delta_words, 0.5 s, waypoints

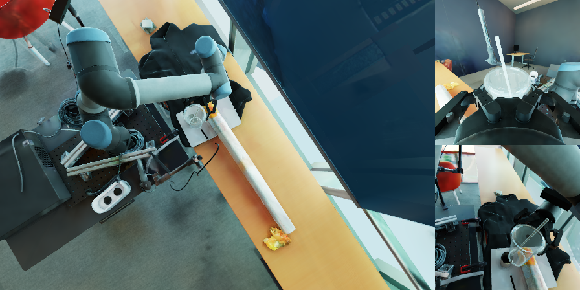R -97 1000 210, -34 15 -93, -94 -1 34, 85. Camera 1302, 0 100 9, 100 0 0

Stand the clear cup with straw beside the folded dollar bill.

R left 60 down 25 away 70 tipaway 2 cw 14 tipright 3 close 1
